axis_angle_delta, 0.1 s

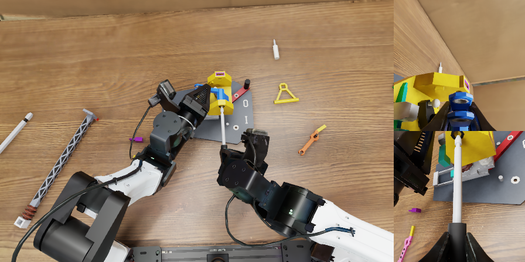R 233 -20 156, 70 35 -62, -2 -86 -51, 15. L 391 23 166, 85 -49 -17, -1 -34 94, 16. Camera 34 27 900, 33 2 -94, -4 -100 -4

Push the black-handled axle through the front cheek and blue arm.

right position: 0.3 0.1 0.0; rotation: -0.38 -0.20 0.90 0.3; gripper: 0.0
left position: 0.0 0.0 0.0; rotation: 0.67 -0.18 0.72 0.1; gripper: 0.0
